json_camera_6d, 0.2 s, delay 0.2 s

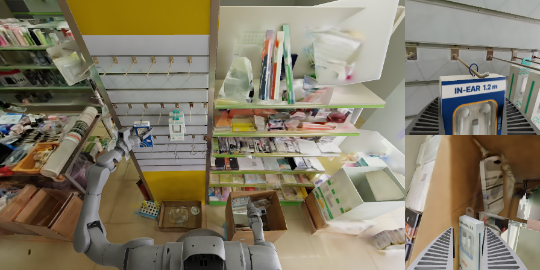R 403 581 1495, 15 1 99, 23 97 -4, 52. L -371 -46 1122, 30 -55 78, 95 18 -24, 102. Camera 2311, 0 -70 -72
{"right": {"position": [0.403, 0.581, 1.495], "rotation": [0.961, -0.234, -0.146, 0.231, 0.972, -0.042], "gripper": 0.052}, "left": {"position": [-0.371, -0.046, 1.122], "rotation": [0.006, -0.814, -0.581, 0.954, 0.178, -0.240], "gripper": 0.102}}

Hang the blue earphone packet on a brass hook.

{"right": {"position": [0.403, 0.581, 1.495], "rotation": [0.961, -0.234, -0.146, 0.231, 0.972, -0.042], "gripper": 0.054}, "left": {"position": [-0.372, -0.058, 1.133], "rotation": [-0.002, -0.784, -0.621, 0.955, 0.183, -0.234], "gripper": 0.096}}
